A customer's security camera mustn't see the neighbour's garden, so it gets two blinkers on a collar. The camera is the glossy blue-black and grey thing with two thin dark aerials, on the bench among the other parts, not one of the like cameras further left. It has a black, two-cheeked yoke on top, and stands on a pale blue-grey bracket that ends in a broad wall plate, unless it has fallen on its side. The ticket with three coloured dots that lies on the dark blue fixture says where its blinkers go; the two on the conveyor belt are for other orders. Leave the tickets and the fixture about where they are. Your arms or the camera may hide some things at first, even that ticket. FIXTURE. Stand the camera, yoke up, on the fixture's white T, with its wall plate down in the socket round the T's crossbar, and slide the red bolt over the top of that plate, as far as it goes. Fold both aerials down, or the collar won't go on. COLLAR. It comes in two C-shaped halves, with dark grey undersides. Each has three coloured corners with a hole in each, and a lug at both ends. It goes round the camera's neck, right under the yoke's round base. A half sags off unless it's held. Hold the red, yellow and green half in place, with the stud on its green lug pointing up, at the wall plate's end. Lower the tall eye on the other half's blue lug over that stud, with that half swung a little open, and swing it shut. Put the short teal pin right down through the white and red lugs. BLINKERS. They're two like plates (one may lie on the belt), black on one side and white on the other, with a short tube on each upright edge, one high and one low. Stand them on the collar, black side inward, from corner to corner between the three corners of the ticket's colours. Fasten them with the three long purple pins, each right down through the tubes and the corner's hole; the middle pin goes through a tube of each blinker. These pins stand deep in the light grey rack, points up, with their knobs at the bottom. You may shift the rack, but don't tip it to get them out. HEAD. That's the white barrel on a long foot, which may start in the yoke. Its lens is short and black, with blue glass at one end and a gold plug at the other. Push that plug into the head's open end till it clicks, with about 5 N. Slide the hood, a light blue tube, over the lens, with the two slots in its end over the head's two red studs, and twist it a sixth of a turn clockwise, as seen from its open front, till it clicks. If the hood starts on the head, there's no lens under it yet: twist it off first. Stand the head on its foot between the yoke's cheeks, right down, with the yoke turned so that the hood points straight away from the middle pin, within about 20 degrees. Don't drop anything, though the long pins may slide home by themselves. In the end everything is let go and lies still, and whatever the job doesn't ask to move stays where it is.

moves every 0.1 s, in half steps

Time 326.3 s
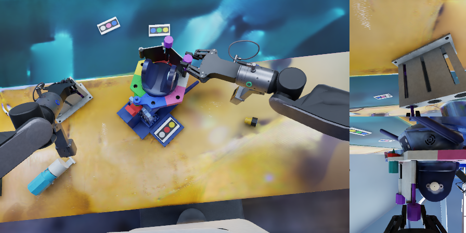C575 R498668333410519538459488409028e613618261 L411688327485572567401495484007e377604224

R502500502500500500510 L501502496500500498492
R500498502
hold
hold
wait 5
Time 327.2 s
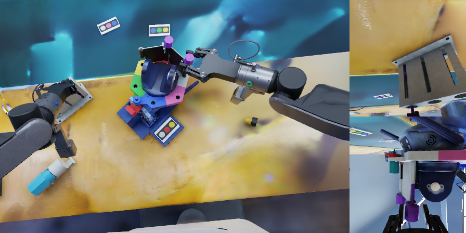C575 R498668333410519538459488410033e613618261 L411688327486572568401496484005e377604223

R519494493500500500509 L500472500
R539490483500500500509 L500442500
R545490484500502500506 L497428508
R531488494493500509500 L496418514
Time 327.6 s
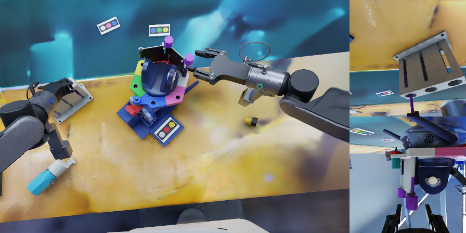C575 R504666330409517538460486410042e616616257 L412680325487574566401496485005e376602220

R520486499485498518500 L496412514
R518490505488498516500 L496420516
R513492508488498516500 L498420514506500499496
R506490511485498520500 L502416512507500497496
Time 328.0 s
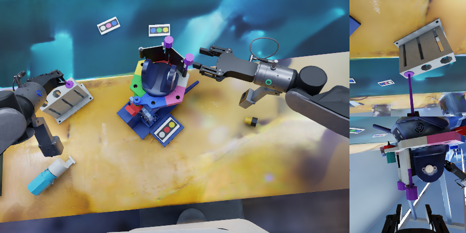C575 R507662331407508535464472411042e616617257 L412667325488574566401497485005e376600216

R503492508485498518500 L504420513508498497496
R503490510483498522500 L526434514514500486496
R504486513478496527500 L548444515520500473496
R502488512478496527500 L555452514523500467496
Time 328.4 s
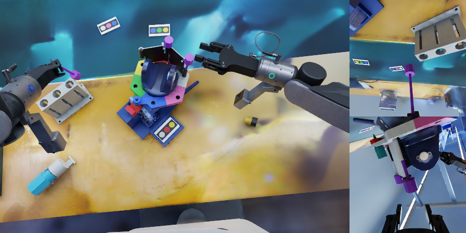C575 R508658334405495532474454415042e614620259 L420656327498568573402513485005e376599213

R502486512478496527500 L555456512521500467496
R503486510476496529500 L553464508519500466496
R504486513478496529500 L553466510521500467496
R502488512478496527500 L553472508521498469496
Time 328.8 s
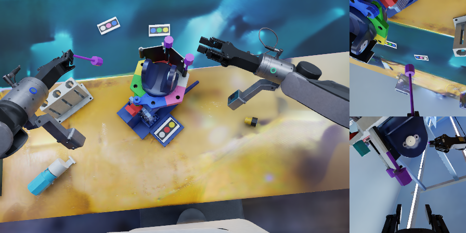C575 R509654336407480531488436424042e610625261 L432648329514555582409539489005e375600210

R502488512476496527500 L556478506519500468496
R502486512478496529500 L558480504519502466496
R502486512478496529500 L554482506519500466496
R501488510476496529500 L558486506517500468496
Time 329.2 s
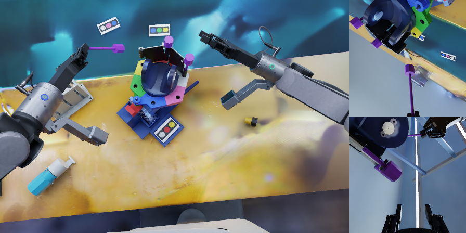C575 R510650339412465534506424436042e607629263 L443644331526537589421562497005e376601211

R501486510478496529500 L560490505517502468496
R501486510478494527500 L560492505519502466496
R502484512478494527500 L558496506517500466496
R501492506488498516500e491526493 L558500506517500468496e509540548
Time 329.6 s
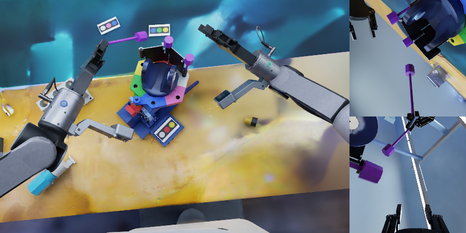C575 R510646342419454537523418448042e604633263 L456641332533517593439579507005e377604219

R498502500495500503500e495520489 L560500507519502468496e513550550
R500506500 L558504506517502466496
L557506508517500466496
L553504508516500470496
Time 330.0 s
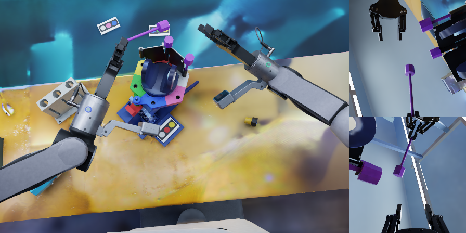C575 R510646342420454538524417449042e603635262 L468641333536496593460590519005e380615230

L548508507514502476496
L535504507511500479496
L517502507506498489496
L515500506505500491496
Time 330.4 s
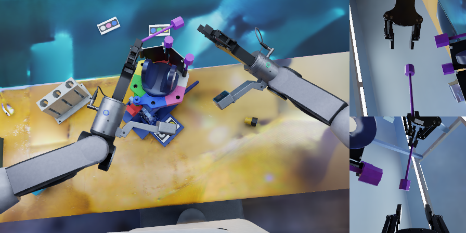C575 R510646342420454538524417449042e603635262 L474642333535486593472593525005e385623236

Re499512492 L515496506508500489496
Re499512492 L515498506508498489496
L513498506507498491496
L513498506505500493496
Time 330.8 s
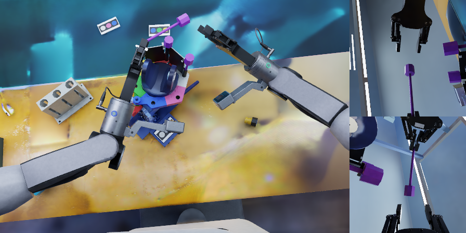C575 R510647342420454538524417449042e603636261 L478643333534479592479593529005e389629238

L511498506505500493496
L511496508507498491496e518532499
L507498507505498495496e513528496
L501498504
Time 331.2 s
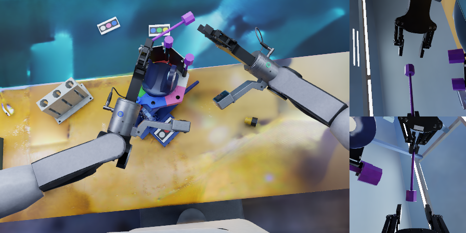C575 R510646342420454538524417449042e603636261 L480643333533475591483593532005e391633238

L495496505
L497494506
L497494506
L495494505
L497496504
